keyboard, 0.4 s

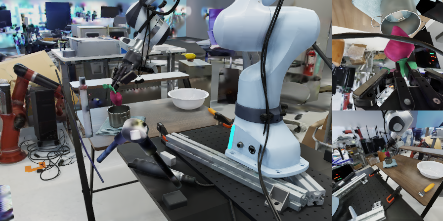R -209 308 1147, -50 70 -51, 69 -3 -72, 14. Camera 493, 0 33 94, 100 0 0

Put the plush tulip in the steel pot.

> a5 f45 s3 e1 x14
